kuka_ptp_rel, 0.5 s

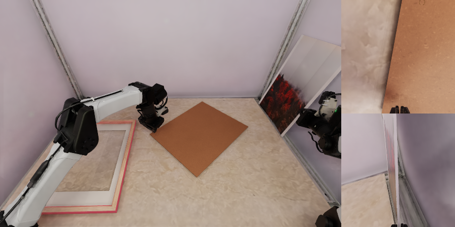R joints -25 94 34 49 -15 8, 424 -551 160, 97 -17 -18, -21 -96 -18, 1. L joints -36 149 139 -69 -1 0, 439 85 34, 14 -9 -99, -58 -81 -1, 0. Camera -86 3 579, 77 0 -64, 0 -100 0

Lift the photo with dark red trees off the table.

R: PTP_REL {A1 -0.45, A2 5.34, A3 -1.62, A4 7.24, A5 -0.96, A6 0.15}
R: GRIP(0.0)
